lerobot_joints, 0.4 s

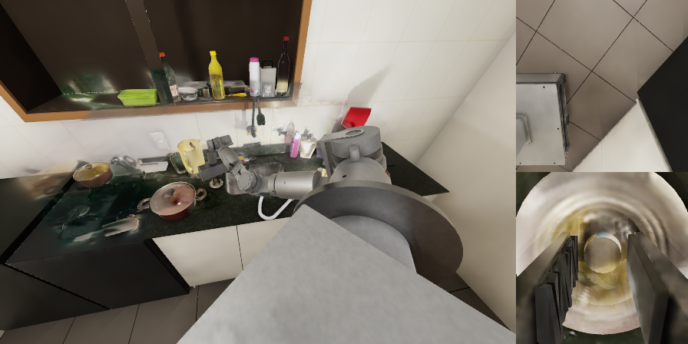R joints 153 -82 -42 -39 -44 83 -4, 765 -448 23, 13 -3 -99, -24 -97 0, 24. L joints 25 98 -115 -100 69 143 -39, 479 534 231, 0 2 -100, 100 -2 0, 96. Torso joints 184. Base. Head -48 41. Camera 40 -45 799, 51 -56 -66, -74 -67 0
{"right_j1.pos": 152.7, "right_j2.pos": -82.2, "right_j3.pos": -42.4, "right_j4.pos": -39.2, "right_j5.pos": -44.5, "right_j6.pos": 83.0, "right_j7.pos": -3.9, "right_grip.pos": 25, "left_j1.pos": 24.8, "left_j2.pos": 98.3, "left_j3.pos": -114.6, "left_j4.pos": -100.0, "left_j5.pos": 68.9, "left_j6.pos": 143.1, "left_j7.pos": -39.3, "left_grip.pos": 100, "t1.pos": 183.9, "forward.pos": 0.0, "left.pos": 0.0, "turn_left.pos": 0.0, "pan.pos": -47.5, "tilt.pos": 41.3}

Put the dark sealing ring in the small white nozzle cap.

{"right_j1.pos": 150.7, "right_j2.pos": -84.8, "right_j3.pos": -43.7, "right_j4.pos": -55.4, "right_j5.pos": -43.8, "right_j6.pos": 93.6, "right_j7.pos": -9.8, "right_grip.pos": 25, "left_j1.pos": 24.8, "left_j2.pos": 98.3, "left_j3.pos": -114.6, "left_j4.pos": -100.0, "left_j5.pos": 68.9, "left_j6.pos": 143.1, "left_j7.pos": -39.3, "left_grip.pos": 100, "t1.pos": 183.9, "forward.pos": 0.1, "left.pos": 0.0, "turn_left.pos": 0.1, "pan.pos": -47.4, "tilt.pos": 41.2}
